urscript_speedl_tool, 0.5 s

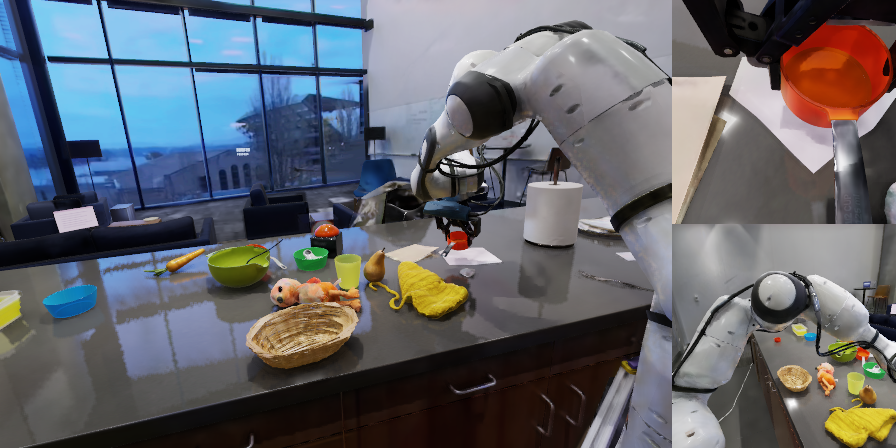R 386 350 1018, 18 96 23, 71 4 -70, 71. Camera 424, -1 26 97, 100 6 0

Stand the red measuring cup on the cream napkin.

speedl(in_tool([-0.034, -0.132, -0.006, 0.00, 0.01, -0.01]), a=5)
rq_move(165)
